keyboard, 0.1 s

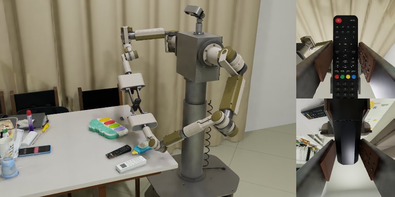R -69 615 1655, 27 69 -67, 94 -3 35, 36. L -74 673 1674, -33 -30 89, -94 2 -34, 39. Camera 871, 0 34 94, 100 0 0

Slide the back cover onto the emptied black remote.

R> z13 L> x39
